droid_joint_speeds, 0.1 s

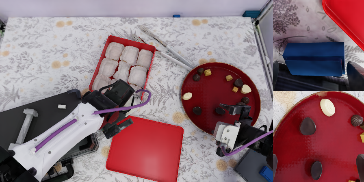R joints -13 60 37 -35 -47 -87, 270 -264 134, 54 62 -57, 82 -22 53, 88. L joints -39 114 79 -49 -6 21, 300 104 33, 16 0 -99, -85 -50 -14, 73. Camera 146 -1 755, 34 -2 -94, -3 -100 1

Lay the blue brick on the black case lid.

[0.00, 0.00, 0.00, 0.00, 0.00, 0.00, 0.00, -0.01, -0.01, 0.01, 0.00, -0.03, 0.03, 0.25]
